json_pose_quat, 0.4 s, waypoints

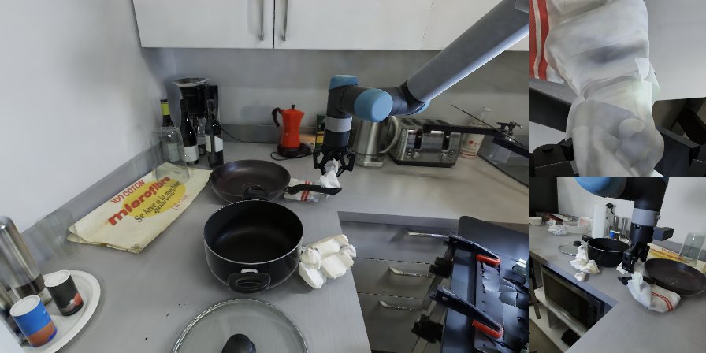R 557 -199 129, -1 0 -100, -88 -47 0, 24. Camera 276 533 504, 54 -71 -45, -79 -61 1
{"arm": {"position": [0.557, -0.199, 0.129], "rotation": [0.001, 0.858, -0.514, -0.002], "gripper": 0.024}}

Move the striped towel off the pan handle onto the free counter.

{"arm": {"position": [0.558, -0.199, 0.129], "gripper": 0.000}}
